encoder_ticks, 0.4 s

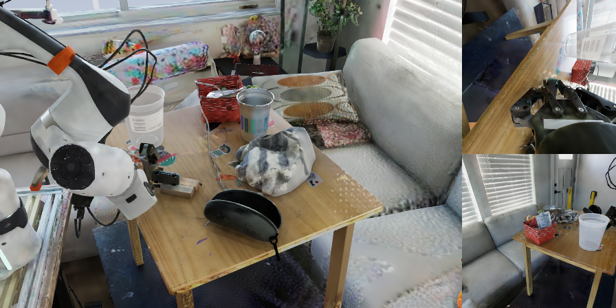R joints -3 -23 -29 -158 48 122 -37, 375 -32 31, 32 69 -65, 27 59 76, 35. Camera 417 -823 647, 13 80 -58, 99 -16 0
2017,1788,1715,248,2594,3441,1625,35

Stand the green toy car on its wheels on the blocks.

1979,1745,1715,274,2501,3379,1676,36
